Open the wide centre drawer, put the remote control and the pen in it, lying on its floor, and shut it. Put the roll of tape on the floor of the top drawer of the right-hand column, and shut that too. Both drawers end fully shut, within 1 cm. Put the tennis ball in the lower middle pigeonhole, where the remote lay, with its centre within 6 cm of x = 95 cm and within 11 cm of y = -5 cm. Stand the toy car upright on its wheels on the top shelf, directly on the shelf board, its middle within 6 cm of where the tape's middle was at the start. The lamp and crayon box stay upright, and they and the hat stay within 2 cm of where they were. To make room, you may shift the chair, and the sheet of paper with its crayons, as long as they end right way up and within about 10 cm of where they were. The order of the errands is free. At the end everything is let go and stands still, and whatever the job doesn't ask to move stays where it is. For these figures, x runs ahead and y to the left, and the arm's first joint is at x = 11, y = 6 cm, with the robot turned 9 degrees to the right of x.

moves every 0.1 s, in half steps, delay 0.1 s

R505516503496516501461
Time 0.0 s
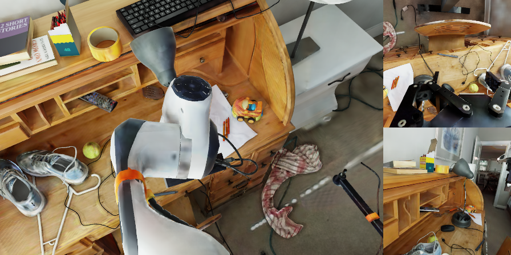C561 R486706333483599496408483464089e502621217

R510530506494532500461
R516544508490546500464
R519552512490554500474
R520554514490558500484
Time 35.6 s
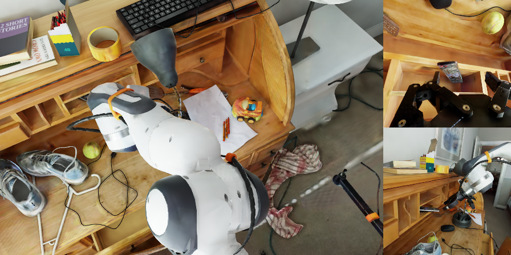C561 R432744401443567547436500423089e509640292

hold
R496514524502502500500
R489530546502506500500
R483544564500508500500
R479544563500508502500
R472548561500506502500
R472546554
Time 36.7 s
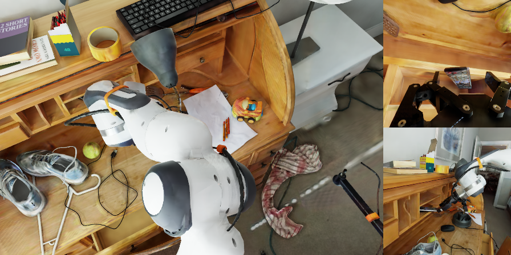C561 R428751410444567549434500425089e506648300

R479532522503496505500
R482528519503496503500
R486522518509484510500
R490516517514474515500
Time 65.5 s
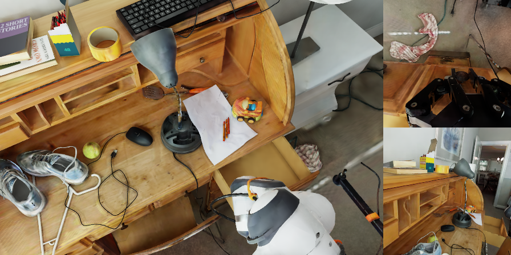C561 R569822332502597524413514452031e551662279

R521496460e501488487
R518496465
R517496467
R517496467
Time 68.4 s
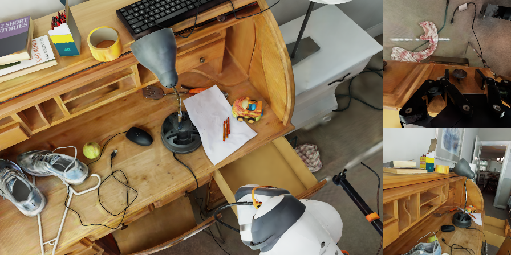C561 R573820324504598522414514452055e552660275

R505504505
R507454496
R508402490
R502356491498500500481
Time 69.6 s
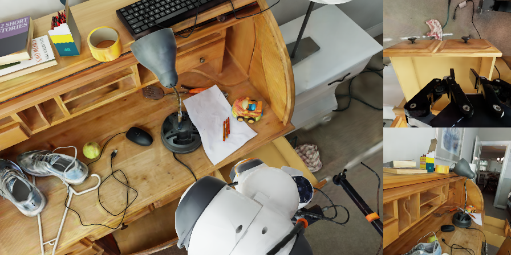C561 R570783337505598519410513458036e519632276

R438352542490514502500
R444356541488516503500
R448356548488516501500
R451358553488514501500
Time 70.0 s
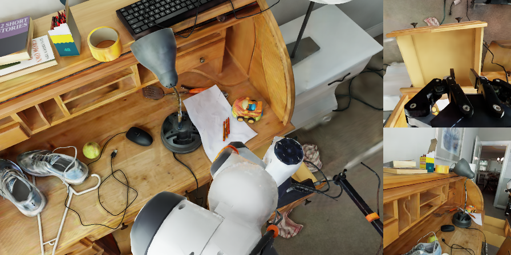C561 R560760350505599514407510464036e505624267

R454358555490514500500
R456362554489514499500
R456362554491514498500
R451364553491514498500
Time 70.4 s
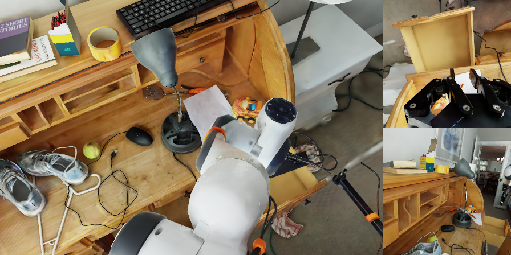C561 R553742360505599511405508470036e500621261

R448362550494512500500
R448362548496512499500
R447362542500512498500
R444362539501512498500
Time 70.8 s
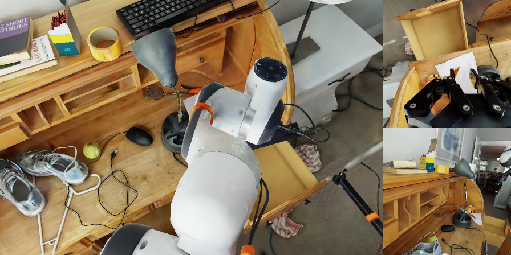C561 R542719372504599510403506477036e497620258

R440362533504512499500
R437362530506512499500
R434364527508512500500
R432364525510512500500
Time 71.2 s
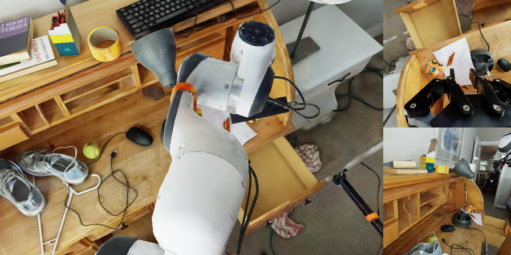C561 R533701379504599514402506482036e495619256

R430364524513512501500
R428364524513512501500
R428366524513512503500
R428366524513512503500
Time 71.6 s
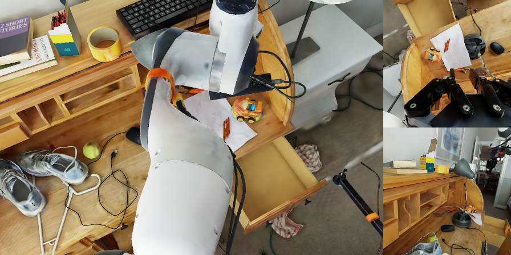C561 R521681385504597522401507487036e492618253

R424370527513510503500
R421374530513510503500
R410388537513506503500
R400400543514504505500
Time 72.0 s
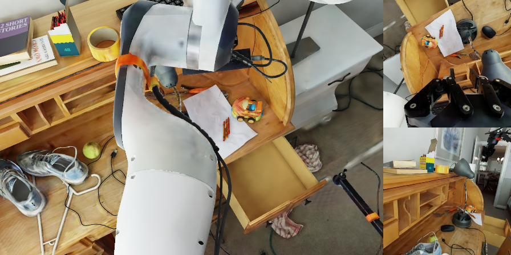C561 R506658391504595532400506493036e490618252

R404432544511500503500
R412458544507498504500
R422478544507496502500
R449490535
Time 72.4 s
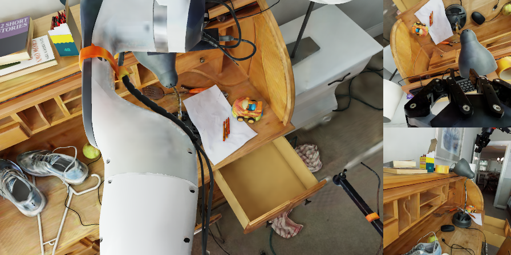C561 R490648397500592539400504492036e489618254

R448498538505496503500
R442502541507494502500
R429506546509492502500
R442506539509494502500
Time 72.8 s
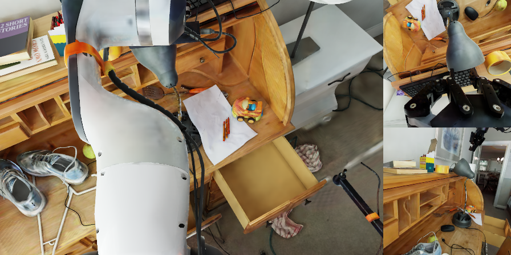C561 R480648401497591540401502488036e488619258

R438510540509494502500
R438512542511492501500
R432514544511490501500
R444514539509492502500
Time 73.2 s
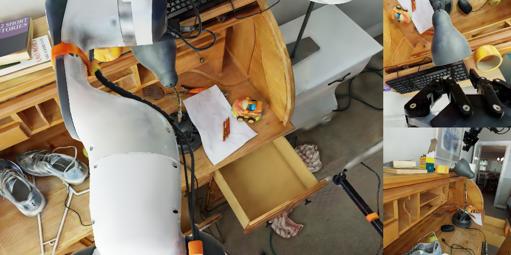C561 R470650405494590543401501484036e487620260

R449512535508494500500
R459510533506494500500
R465508531506496500500
R472506530506496499500
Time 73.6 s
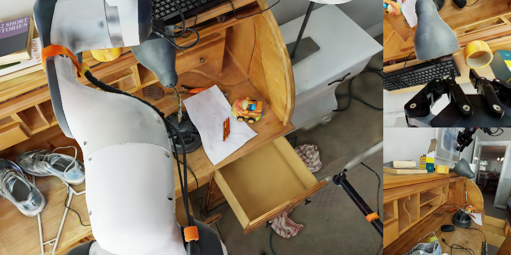C561 R459652409489588545402499479036e487621263

R478506526506498499500
R483504525506498499500
R489504521505498497500
R491504521505498497500
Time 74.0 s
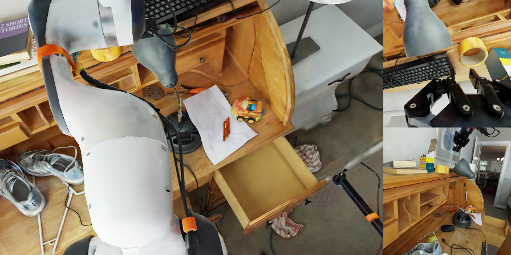C561 R455653411487588546403498477036e486621265

R493504520505498497500
R493504520505498497500
R496502517505500497500
R502502516505500495500
